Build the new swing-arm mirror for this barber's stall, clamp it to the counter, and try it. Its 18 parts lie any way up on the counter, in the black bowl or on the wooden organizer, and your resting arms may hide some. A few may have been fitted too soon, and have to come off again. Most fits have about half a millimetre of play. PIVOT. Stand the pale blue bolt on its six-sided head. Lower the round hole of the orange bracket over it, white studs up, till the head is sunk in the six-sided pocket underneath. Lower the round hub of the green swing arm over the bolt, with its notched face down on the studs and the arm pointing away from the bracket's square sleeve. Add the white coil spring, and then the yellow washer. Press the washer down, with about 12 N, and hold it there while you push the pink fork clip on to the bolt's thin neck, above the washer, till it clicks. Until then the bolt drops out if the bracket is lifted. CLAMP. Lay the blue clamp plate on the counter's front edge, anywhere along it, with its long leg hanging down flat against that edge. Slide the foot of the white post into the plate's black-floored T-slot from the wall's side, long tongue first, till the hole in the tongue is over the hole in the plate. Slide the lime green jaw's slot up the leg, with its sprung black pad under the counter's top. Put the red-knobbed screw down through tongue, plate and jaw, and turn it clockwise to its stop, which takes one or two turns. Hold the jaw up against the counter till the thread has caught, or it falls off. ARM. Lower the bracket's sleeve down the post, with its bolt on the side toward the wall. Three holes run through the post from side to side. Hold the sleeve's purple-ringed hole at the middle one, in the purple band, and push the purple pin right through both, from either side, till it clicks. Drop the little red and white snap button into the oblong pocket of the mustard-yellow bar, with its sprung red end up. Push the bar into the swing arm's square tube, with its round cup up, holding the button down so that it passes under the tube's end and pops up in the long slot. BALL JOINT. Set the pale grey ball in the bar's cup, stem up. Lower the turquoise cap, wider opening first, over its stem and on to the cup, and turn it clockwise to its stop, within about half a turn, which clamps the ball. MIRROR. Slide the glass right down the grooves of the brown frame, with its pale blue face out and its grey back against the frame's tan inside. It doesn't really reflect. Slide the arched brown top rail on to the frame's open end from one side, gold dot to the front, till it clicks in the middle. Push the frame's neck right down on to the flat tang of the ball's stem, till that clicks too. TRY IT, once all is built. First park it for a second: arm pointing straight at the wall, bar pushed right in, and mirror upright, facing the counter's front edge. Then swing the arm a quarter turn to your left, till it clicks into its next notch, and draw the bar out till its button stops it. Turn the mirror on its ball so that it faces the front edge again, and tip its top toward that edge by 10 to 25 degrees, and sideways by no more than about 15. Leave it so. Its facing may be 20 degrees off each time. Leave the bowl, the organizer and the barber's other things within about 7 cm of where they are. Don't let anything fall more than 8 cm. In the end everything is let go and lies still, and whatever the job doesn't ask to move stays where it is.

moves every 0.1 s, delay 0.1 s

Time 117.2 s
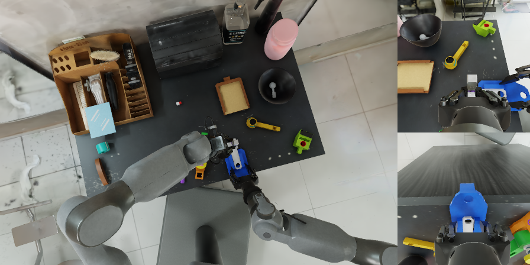C583 R541784254485583554403499476054e639711185 L538773275555582515526500403018e438660224

R502504499 L501503491
R502504499 L500504492498500502490
R502504499 L500504493
R502504499 L500503493
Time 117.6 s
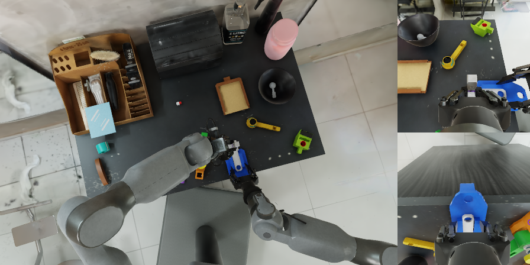C583 R541784254485583554403499476054e639711185 L538774273554583513525499403018e438660224

R502504499 L500503493
R502504499 L500503492
R502504499 L500503492
R502504499 L500503494
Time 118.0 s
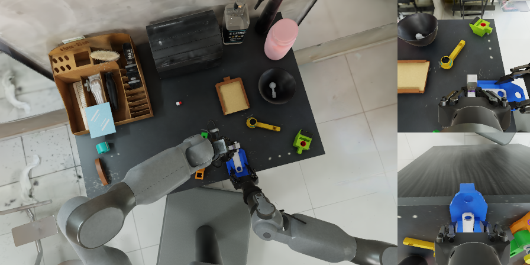C583 R541784254485583554403499476054e639711185 L539774271554583513525499403018e438659224

R502504499 L499503494
R502504499 L500503493
R502504499 L500503493
R502504499 L500503493
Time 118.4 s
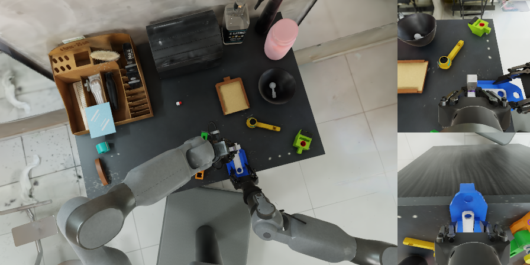C583 R541784254485583554403499476054e639711185 L539774270554583514525499403018e438659224

R502504499 L500503492
R502504499 L500503492
R502504499 L500503492
R502504499 L500503491
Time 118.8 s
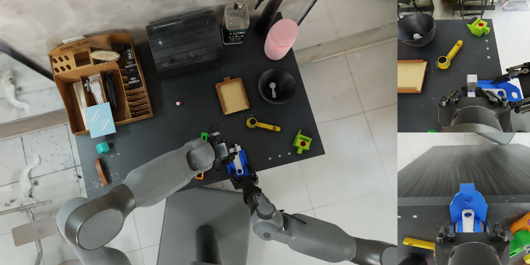C583 R541784254485583554403499476054e639711185 L539773269554583514526500403018e438659224

R502504499 L501503490
R502504499 L500503492
R502504499 L500503492
R502504499 L500503492
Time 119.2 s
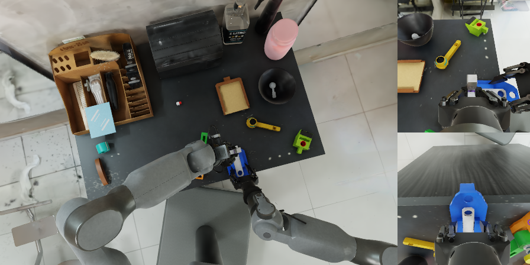C583 R541784254485583554403499476054e639711185 L540773268554583514526499403018e438658223

R502504499 L500503491
R502504499 L500503493
R502504499 L500503493
R502504499 L500503492
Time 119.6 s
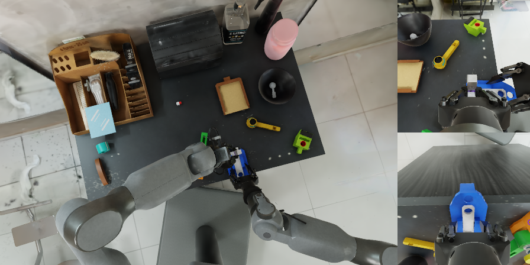C583 R541784254485583554403499476054e639711185 L540773266554583514526499403018e438658223

R502504499 L501503491
R502504499 L500503492
R502504499 L500503492
R502504499 L500503491
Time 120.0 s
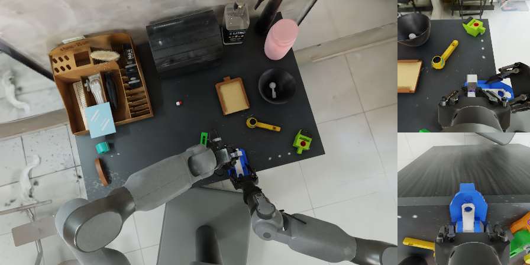C583 R541784254485583554403499476054e639711185 L540773265554583514526500403018e438658223

R502504499 L501503491
R502504499 L500503492
R502504499 L500503492
R502504499 L501503490
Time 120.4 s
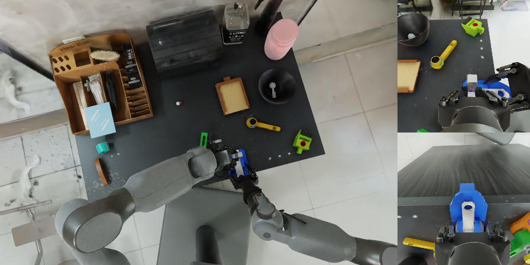C583 R541784254485583554403499476054e639711185 L541773264554583514526500403018e438657223

R502504499 L501503490
R502504499 L500503492
R502504499 L500503491
R502504499 L501503490
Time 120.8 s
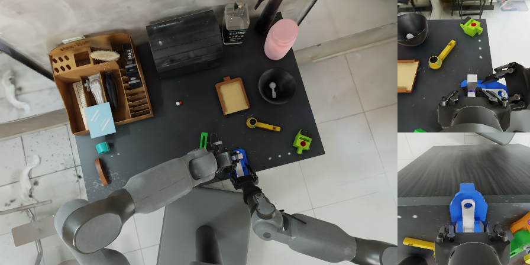C583 R541784254485583554403499476054e639711185 L541773262554583514526500403018e438657223

R502504499 L501503491
R502504499 L501503491
R502504499 L501503490
R502504499 L501503490
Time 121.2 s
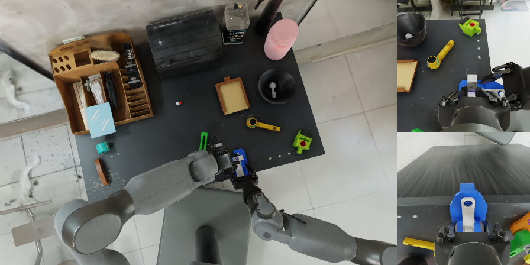C583 R541784254485583554403499476054e639711185 L541773261554583514526500403018e438657222

R502504499 L501503490
R502504499 L501503490
R502504499 L501503491
R502504499 L500503493
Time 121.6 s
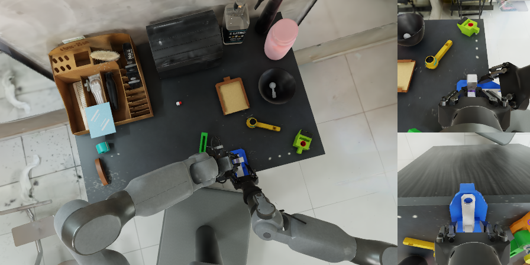C583 R541784254485583554403499476054e639711185 L542773259554583514526500403018e438657222

R502504499 L500503494
R502504499 L500503494
R502504499 L500503494
R502504499 L500503494
R502504499 L500503494
R502504499 L500503494
R502504499 L500503494
R501504498 L500502496
R501504498 L499502498500500500490
R501504497 L499501500
R501504497
R501504497498500500520 L499501500500500500520
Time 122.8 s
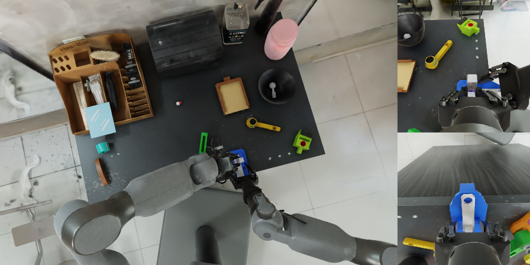C583 R541784254485583554403499476054e639711185 L542773259554583514526500403018e438657222

R501504497498500500520 L499501500500500500520
R501504497499500499516 L498501500500500500516
R501503498 L498501501500500500505
R500503497 L498501501
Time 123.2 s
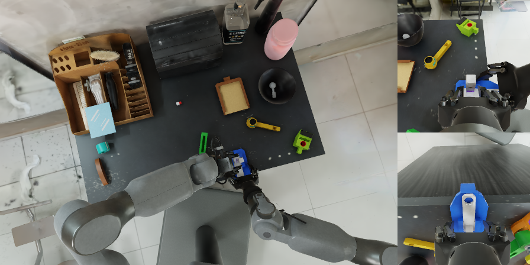C583 R541784254486583554403499476072e639711185 L542773258554583514525499403037e438657222

R500502498 L498501502
R500502498 L499501502
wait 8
L494491498
L489483497
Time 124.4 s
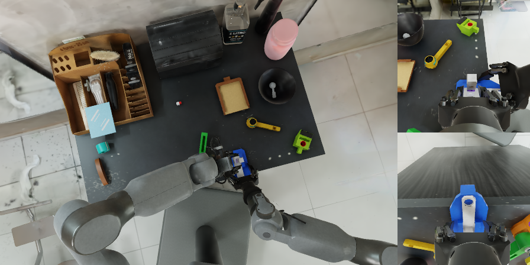C583 R541785254486583554403499476072e639711185 L541773259554583514526499403037e435655220

L477464495
L467450492
R500496497 L457445498
R501492494 L452450501e465477452
